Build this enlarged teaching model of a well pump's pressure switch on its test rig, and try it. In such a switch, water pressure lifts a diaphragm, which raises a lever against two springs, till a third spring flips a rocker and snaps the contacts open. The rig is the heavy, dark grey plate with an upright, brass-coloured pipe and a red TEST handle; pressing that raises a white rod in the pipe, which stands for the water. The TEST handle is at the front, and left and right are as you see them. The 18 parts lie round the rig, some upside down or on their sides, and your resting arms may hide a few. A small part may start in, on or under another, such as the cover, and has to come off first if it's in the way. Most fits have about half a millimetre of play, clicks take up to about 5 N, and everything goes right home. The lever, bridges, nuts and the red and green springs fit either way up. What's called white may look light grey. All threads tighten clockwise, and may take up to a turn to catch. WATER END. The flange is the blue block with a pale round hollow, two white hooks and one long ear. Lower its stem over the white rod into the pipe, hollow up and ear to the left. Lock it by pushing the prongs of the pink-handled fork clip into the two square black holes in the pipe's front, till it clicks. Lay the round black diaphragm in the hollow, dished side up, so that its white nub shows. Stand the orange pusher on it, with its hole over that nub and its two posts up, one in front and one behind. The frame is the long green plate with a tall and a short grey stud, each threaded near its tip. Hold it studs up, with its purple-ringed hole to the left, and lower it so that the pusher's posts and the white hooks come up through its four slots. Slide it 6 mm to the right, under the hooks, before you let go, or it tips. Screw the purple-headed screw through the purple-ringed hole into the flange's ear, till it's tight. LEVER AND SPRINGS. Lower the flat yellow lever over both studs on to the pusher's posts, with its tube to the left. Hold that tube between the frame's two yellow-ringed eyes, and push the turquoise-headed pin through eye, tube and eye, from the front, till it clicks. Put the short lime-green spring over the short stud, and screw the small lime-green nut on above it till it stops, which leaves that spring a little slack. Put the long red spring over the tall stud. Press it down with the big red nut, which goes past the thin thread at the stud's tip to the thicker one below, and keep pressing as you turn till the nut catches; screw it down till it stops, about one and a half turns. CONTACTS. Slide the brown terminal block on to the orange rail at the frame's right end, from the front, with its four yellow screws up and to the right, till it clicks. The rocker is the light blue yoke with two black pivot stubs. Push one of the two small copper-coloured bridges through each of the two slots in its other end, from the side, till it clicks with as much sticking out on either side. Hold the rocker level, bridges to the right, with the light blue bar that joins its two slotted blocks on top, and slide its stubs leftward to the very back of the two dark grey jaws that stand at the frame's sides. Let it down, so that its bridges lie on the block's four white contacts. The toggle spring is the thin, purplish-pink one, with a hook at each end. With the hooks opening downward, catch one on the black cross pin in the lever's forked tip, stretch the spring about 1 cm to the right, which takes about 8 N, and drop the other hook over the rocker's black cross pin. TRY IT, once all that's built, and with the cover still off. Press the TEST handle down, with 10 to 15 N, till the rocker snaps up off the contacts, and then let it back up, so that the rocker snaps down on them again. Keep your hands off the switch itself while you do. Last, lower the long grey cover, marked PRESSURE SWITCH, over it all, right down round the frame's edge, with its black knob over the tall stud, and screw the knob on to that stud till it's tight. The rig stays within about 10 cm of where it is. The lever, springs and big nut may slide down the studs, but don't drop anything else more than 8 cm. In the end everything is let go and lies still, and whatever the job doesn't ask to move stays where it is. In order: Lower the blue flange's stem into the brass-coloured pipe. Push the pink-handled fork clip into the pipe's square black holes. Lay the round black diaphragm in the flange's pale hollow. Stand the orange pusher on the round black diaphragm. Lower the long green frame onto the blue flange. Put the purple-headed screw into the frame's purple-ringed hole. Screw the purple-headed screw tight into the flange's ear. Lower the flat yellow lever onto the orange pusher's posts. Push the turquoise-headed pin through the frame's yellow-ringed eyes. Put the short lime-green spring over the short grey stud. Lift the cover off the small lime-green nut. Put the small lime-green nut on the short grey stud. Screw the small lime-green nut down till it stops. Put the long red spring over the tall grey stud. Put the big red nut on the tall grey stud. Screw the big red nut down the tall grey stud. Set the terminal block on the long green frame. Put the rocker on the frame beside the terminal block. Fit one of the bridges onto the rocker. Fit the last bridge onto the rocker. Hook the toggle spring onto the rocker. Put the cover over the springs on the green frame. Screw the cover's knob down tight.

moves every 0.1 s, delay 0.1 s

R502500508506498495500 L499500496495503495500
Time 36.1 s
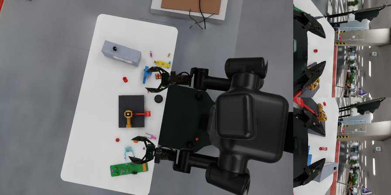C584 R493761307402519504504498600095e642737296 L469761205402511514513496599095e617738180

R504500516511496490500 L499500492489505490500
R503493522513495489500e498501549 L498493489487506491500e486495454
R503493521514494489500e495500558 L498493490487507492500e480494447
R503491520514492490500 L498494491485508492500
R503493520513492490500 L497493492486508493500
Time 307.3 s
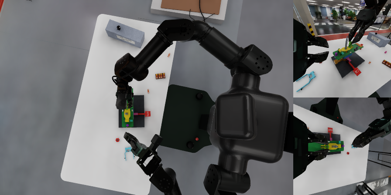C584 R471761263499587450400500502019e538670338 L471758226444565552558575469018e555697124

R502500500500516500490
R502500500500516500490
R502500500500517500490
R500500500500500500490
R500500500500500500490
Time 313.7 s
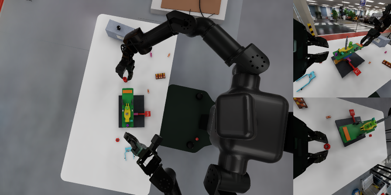C584 R465788313482587453407500537030e550685352 L471758226444565552558575469018e555697124

R500500500500500500474
R500500500500500500474
R500500500500500500474
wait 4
R500479498
R500459497500499500490
R498444494500496501490
R500442490500495500490
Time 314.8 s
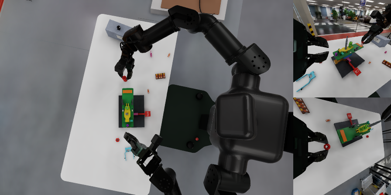C584 R465777312483587453407501536027e551679354 L471758226444565552558575469018e555697124

R500442485500495501490
R500443483500495501490
R501445477500494500490
R501447473500494501490
R502452465500493501490
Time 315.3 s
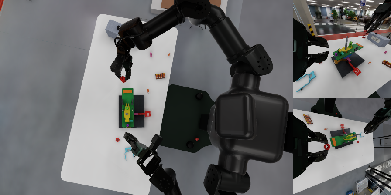C584 R466749304487587452404501527027e552665355 L471758226444565552558575469018e555697124

R503455461500492501490
R503467461500492501490
R502477465500494501490
R504483468501494500490e491486485
R502487478500496500490e494489489
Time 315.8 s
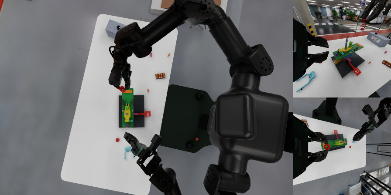C584 R468732286492587451401500516027e549656350 L471758226444565552558575469018e555697124

R503493478500496500490
R504496472500495499490
R504493464500493500490
R501494477500496500490
R502499477500495500490
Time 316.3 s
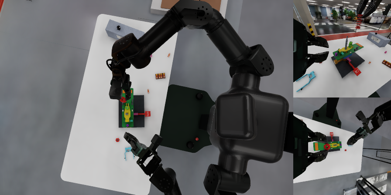C584 R470728271497587451400500506027e544652342 L471758226444565552558575469018e555697124

R502502473500494500490
R503503471499494500490
R501502478499495500490
R501501486500497500490
R501504489500497500490
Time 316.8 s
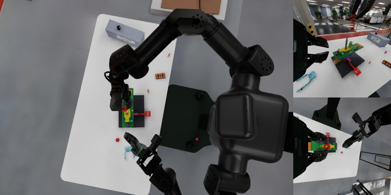C584 R471729260502587450400501497027e540653336 L471758226444565552558575469018e555697124

R500507492500497500490
R501508493500497500490
R501507495
R501507496500498500490
R500507495
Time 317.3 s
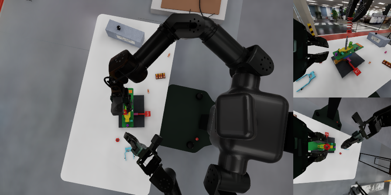C584 R472732256504587450400500493027e538655333 L471758226444565552558575469018e555697124

R500507496500498500490
R500505496
R501504499
hold
hold
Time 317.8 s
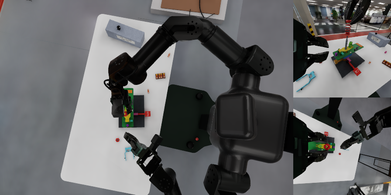C584 R472734254505586450400500491027e537656332 L471758226444565552558575469018e555697124

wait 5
R499500501499499501490
R500501502
R500504501
R500506500
R500505500
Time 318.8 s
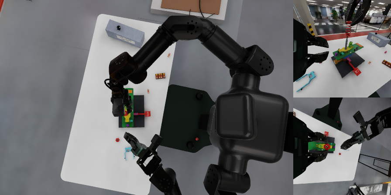C584 R472735254505586449401499490027e538657333 L471758226444565552558575469018e555697124

R500505500
R499506499
R500505499
R499505499
R499506499
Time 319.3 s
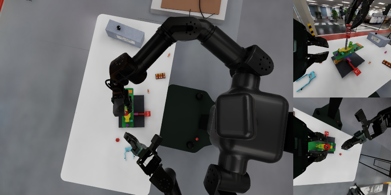C584 R472738255505586449401499490027e537658333 L471758226444565552558575469018e555697124

R500506499
R500506499
R500506499
R500506499
R499506499
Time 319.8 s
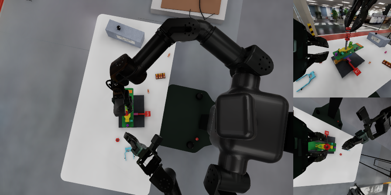C584 R472741255505586449401499490027e537660333 L471758226444565552558575469018e555697124

R499506499
R500506499
R500506499
R500508500
R500507500
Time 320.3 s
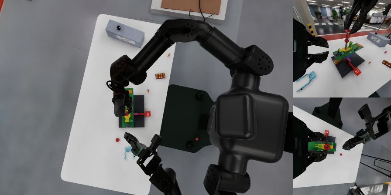C584 R472744254504586449401499490027e536662333 L471758226444565552558575469018e555697124

R499506499
R499507499
R500506499e500508502
R500506500e500508502
R500505499
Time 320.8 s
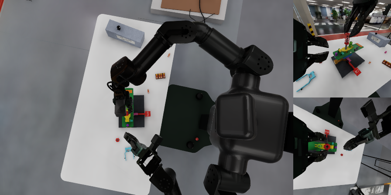C584 R472748254505586450401499490027e536664333 L471758226444565552558575469018e555697124

R499504499
R499505500
R499506499
R500506499
R500506499
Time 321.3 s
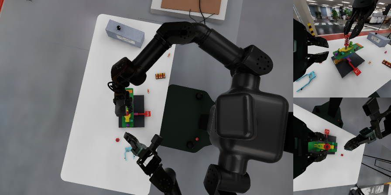C584 R472751254505586449401499490027e536666333 L471758226444565552558575469018e555697124

R500507500
R500506500
R499506499
R499507499
R500507500
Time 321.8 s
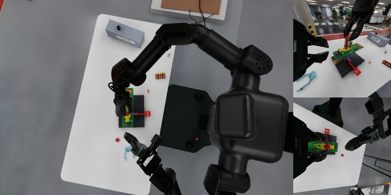C584 R472753254505586449401499490027e536668333 L471758226444565552558575469018e555697124

R500506500
R500507500
R499506500
R499503499
R500501499
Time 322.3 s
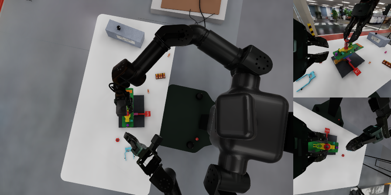C584 R472757254505586449401499490027e535670332 L471758226444565552558575469018e555697124

hold
hold
R500500500499499501514 L500500500500500500523
R500500500499499501508 L500500500500500500523
R500500501500500500506 L500500500500500500517
L500500500500500500507
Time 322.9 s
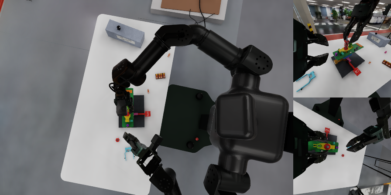C584 R472757255504586449401499489034e535670333 L471758226444565552558575469036e555697124

hold
hold
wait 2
R500487507500501500500 L494509495496498494500
R499475515499502499500 L489518491493497488500
R501478515497509498500 L483518491492496487500
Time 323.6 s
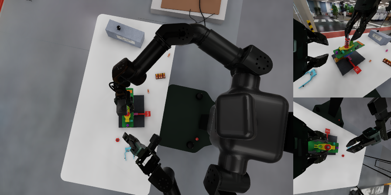C584 R472754256505586449401499490034e536668334 L470761224448571548564570467040e553699126

R505488510496515497500 L483518491491496486500
R512493510496516496500 L483517491492495487500
R513492512496516496500 L482517490491495488500
R515493515495515495500 L484519491491495487500
R516494516494515495500 L484519491491495487500
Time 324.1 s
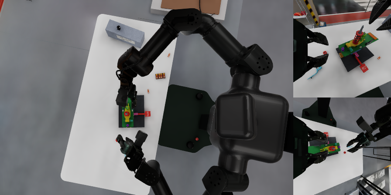C584 R476749263496582443402507517034e544666346 L463772219466589531582544463040e543709136

R517498519494516496500 L484519490490495488500
R520500519494516495500 L484519491490495488500
R521503519494515494500 L484519491489495487500
R520505519494515495500 L484519490489495488500
R520509520493515494500 L484519490489494489500
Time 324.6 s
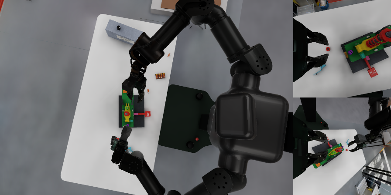C584 R485749273485577438412518543034e557668360 L457783214488599512592516465040e530712151

R521512520492514494500 L485520488488494488500
R519516519492514494500 L490511494493497493500
R519520518493515493500 L495502497
R516524515493514493500 L499500498
R513524511493511494500
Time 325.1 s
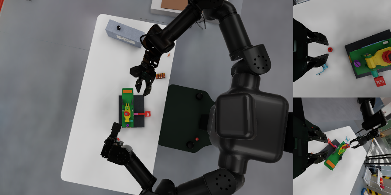C584 R494756283476570433429534562034e572675369 L452789211500600500595500470040e522712163

R511521509495509495500
R507517506496507496500
R505514503496505497500
R503514504497504498500 Le497494497
R503512504498504498500 Le497494497
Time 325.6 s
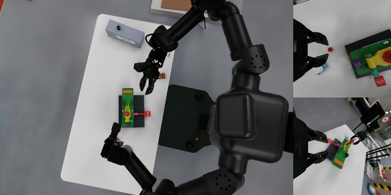C584 R497765286471566430440544567034e577680371 L452789210500600499595500470040e522712163

R503510504499504498500 L498498499
R502508503499503498500
R502508503498503498500 L501500502
R501508503498503498500
R502508503499502498500
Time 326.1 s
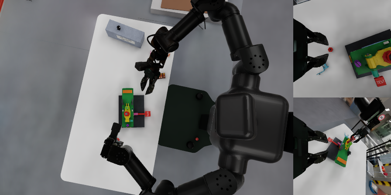C584 R498769287469565430445548568034e578682371 L452789210500600499595500470040e521711163

R501504502
hold
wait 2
L500507500
L500512500
L503514499
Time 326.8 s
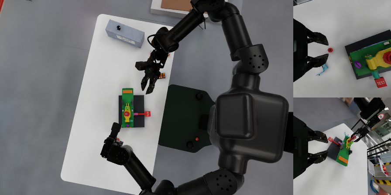C584 R498770288469565430446549569034e579682371 L452789211499600499595501469040e521710163

L503513499
L502510500
L502509500
L502509500
L502510500
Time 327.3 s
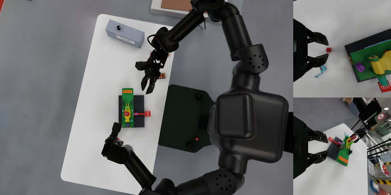C584 R498770288469565430446549569034e579682371 L452794210499600499595500469040e521712164

L502509500
L502506500
L502504499
L502503500
L502502500
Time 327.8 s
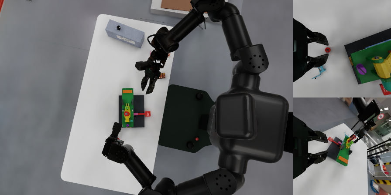C584 R498770288469565430446549569034e579682371 L452796210500600499595500469040e522713165

L502502500
L502502500
L501502500
hold
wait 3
L501500500501501500460
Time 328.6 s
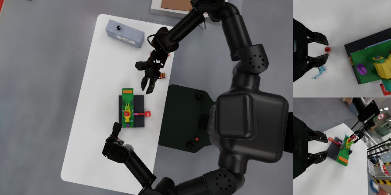C584 R498770288469565430446549569034e579682371 L452797210500600499595500470040e522713165

L500500500501500500460
L499499499500500500470
L499499500500500500477
L499499500500500500477
L499499500500500500477
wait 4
L501481501
L501463502
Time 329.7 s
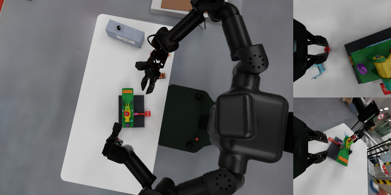C584 R498770288469565430446549569034e579682371 L453796210501600499595499469024e521712164

L498451505501498502490
L500448506501497501490
L501447510500498501490
L501447512500497502490
L504449515501497501490e488473499
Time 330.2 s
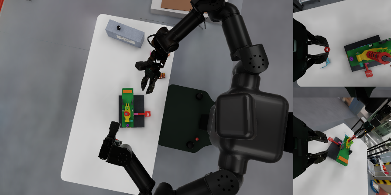C584 R498770288469565430446549569034e579682371 L454771213501600499596499474024e519705162

L506451517500497501490e486469501
L507452520499497501490
L510455526500497501490
L512461531500496501490
L514465535500495501490
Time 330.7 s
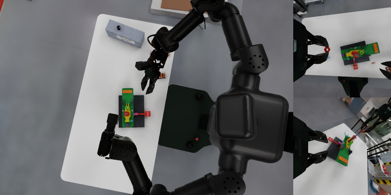C584 R498770288469565430446549569034e579682371 L459747224501600500598499482024e512692166

L514475534499496501490
L513484532499496501490
L513490529499496500490
L512496528499496500490
L511502525499495501490
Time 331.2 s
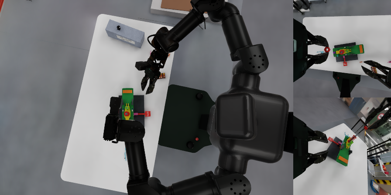C584 R498770288469565430446549569034e579682371 L465738240501600500599499490024e506680177

L511504522500495500490
L508503517500496500490e498488517
L505502510e499486511
L501502506499499501490
L501507505499498500490
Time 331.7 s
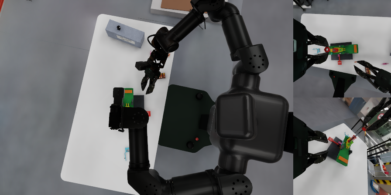C584 R498770288469565430446549569034e579682371 L470739251501600500600499497024e505675187

L502509505
L502509503500498500490
L502509503e500496504
L502508504500498500490e500494505
L501503504
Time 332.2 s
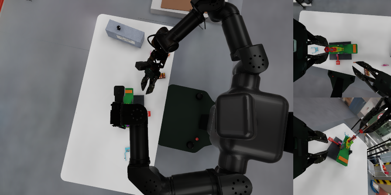C584 R498770288469565430446549569034e579682371 L471743253501600500600499500024e505676190

L501505502
L501504501
L500502500
hold
L499502499
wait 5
L501501500
L501504500
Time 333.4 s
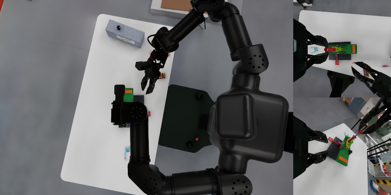C584 R498770288469565430446549569034e579682371 L471744254501600500600499501024e505676192

L501506500
L501505501
L501504501
L500505501
L500505501
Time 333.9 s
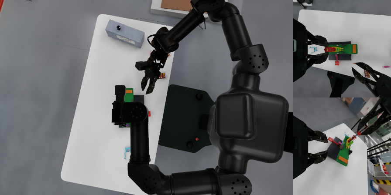C584 R498770288469565430446549569034e579682371 L471746254501600499600499501024e505677192

L500505501
L500505501e500499500
L501505501e500499500
L500503501
L500505501
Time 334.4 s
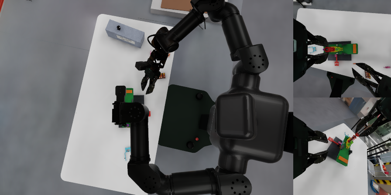C584 R498770288469565430446549569034e579682371 L471750254501600499600499501024e505679192

L500505501
L500505502
L500506502
L501505501
L501504500
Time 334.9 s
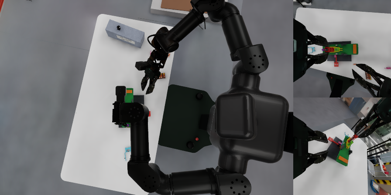C584 R498770288469565430446549569034e579682371 L471752254500600500600500501024e505680192

hold
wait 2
L501500501501515500490
L500501501501530500490
L501502498500535500490
L501502498500535501490
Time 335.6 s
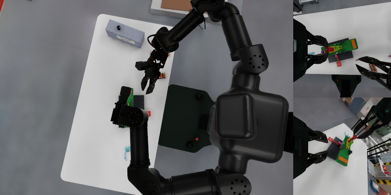C584 R498770288469565430446549569034e579682371 L471753255501600501596499473024e505680186

L500502498500535501490
L501502498500535500490
L500503498500535500490
L500503498499535500490
L500503498499535500490
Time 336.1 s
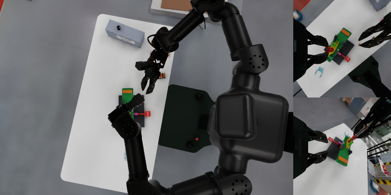C584 R498770288469565430446549569034e579682371 L471754255500600501558501418024e506677177

L500502498500534500490
L500503499500534499490
L499503499500534499490
L499503499500534500490
L499503499500534500490
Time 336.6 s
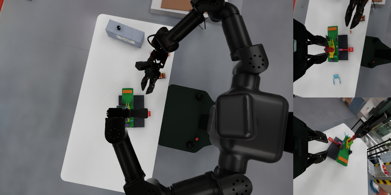C584 R498770288469565430446549569034e579682371 L471754254501600501495501400024e506676180

L499503500499534500490
L499503500499534500490
L499503499500519500490e500506519
L499502500500503500490e500506504
L501502500
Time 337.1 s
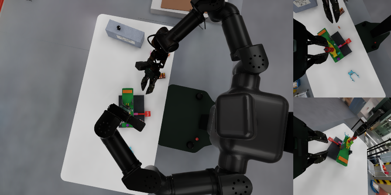C584 R498770288469565430446549569034e579682371 L471754254501600501447501415024e505676192

L501501499
L500500500
hold
hold
hold
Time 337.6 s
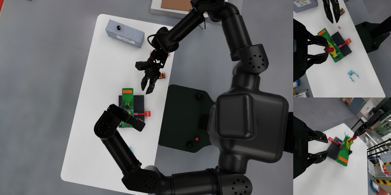C584 R498770288469565430446549569034e579682371 L471754254502600501448501415024e505677191

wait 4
L500500500500500500514
L500500500500500500511
L500500500500500500509
hold
hold
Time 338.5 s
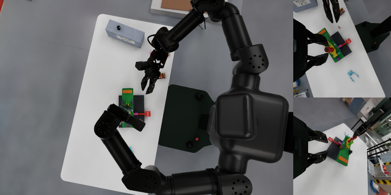C584 R498770288469565430446549569034e579682371 L471754254501600500448501415033e505676191

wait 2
L500497500500496501500
L500494500500491502500
L500492498499491502500
L501494498499494501500
L501497499500479500500
